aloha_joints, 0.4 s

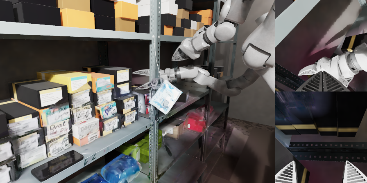R joints -18 -36 -51 -130 -55 -35 40, 636 78 185, 84 51 -19, 17 9 98, 89. L joints -158 43 159 -168 -130 12 28, 397 47 329, 84 -35 -41, -54 -58 -61, 0. Camera -103 945 397, 62 -74 -24, -77 -64 0
[-2.757, 0.756, 2.776, -2.925, -2.265, 0.214, 0.489, 0.00, -0.308, -0.626, -0.892, -2.270, -0.958, -0.609, 0.698, 0.74]

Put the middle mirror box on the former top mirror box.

[-2.757, 0.756, 2.776, -2.925, -2.265, 0.214, 0.489, 0.00, -0.382, -0.685, -0.890, -2.339, -0.973, -0.621, 0.671, 0.76]
